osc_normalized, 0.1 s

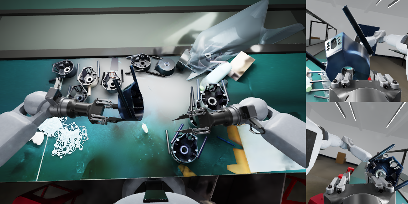R 308 -77 379, -17 98 8, 95 14 27, 37. L 359 102 362, -13 -99 -7, -98 12 14, 42. Camera 186 4 867, 40 -1 -92, -3 -100 0

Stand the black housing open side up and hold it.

[-0.001, 0.102, 0.025, 0.058, -0.078, 0.133, 0.20, -0.098, -0.012, 0.071, -0.102, 0.120, 0.078, 1.00]
